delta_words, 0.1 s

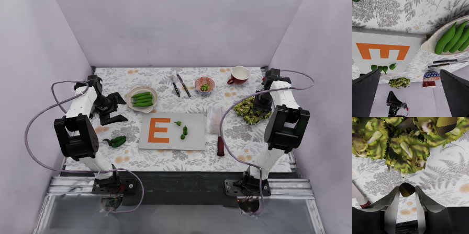R 397 833 535, 7 98 20, 94 0 -34, 23. L -272 801 532, 27 96 13, -22 -7 97, 93. Camera 934, -1 85 53, 100 2 0

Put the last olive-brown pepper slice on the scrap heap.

R right 1 down 13 away 14 tipaway 1 close 7 L right 0 tipaway 0 open 1
